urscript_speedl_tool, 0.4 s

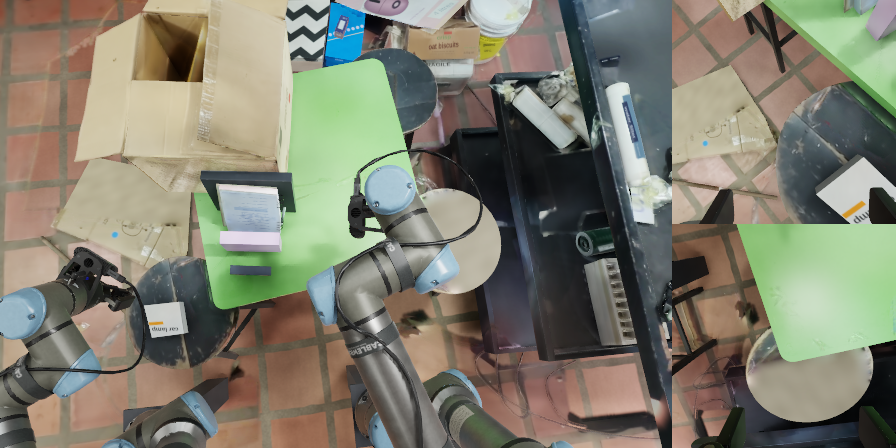R 190 892 176, 26 97 0, 3 -1 100, 75. L -469 1006 74, 5 96 26, 85 10 -52, 87. Camera 1270, 5 98 21, 100 -5 0

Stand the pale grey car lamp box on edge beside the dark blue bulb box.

speedl(in_tool([0.000, 0.000, 0.000, 0.00, 0.00, 0.00]), a=5) # right
rq_move(34) # right
speedl(in_tool([-0.059, 0.297, 0.318, -0.35, -0.35, 1.42]), a=5) # left
rq_move(1) # left
